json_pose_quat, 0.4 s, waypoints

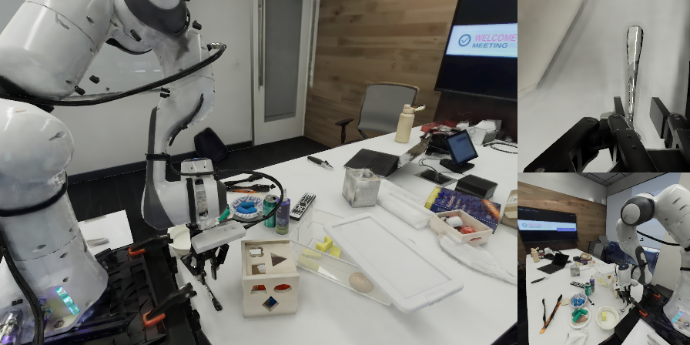R 298 24 48, -6 -19 -98, -100 -7 7, 31. Camera 138 -520 655, 46 77 -45, 86 -51 0
{"arm": {"position": [0.298, 0.024, 0.048], "rotation": [0.090, 0.730, -0.676, 0.045], "gripper": 0.031}}

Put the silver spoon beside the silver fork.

{"arm": {"position": [0.300, 0.024, 0.010], "rotation": [0.090, 0.724, -0.682, 0.045], "gripper": 0.032}}
